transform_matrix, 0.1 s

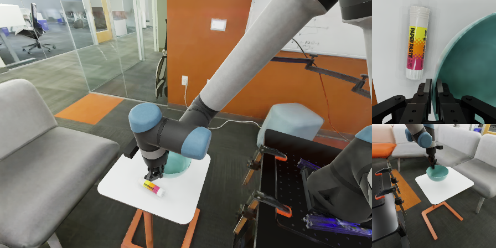R 526 103 117, 0 -18 -98, 0 -98 18, 5. Camera 326 410 620, 28 -75 -61, -92 -39 6
matrix: 1.000 0.003 0.003 0.526 0.004 -0.984 -0.178 0.103 0.003 0.178 -0.984 0.117; gripper: 0.005

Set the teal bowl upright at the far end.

matrix: 1.000 0.004 0.003 0.533 0.004 -0.984 -0.178 0.103 0.002 0.178 -0.984 0.115; gripper: 0.000
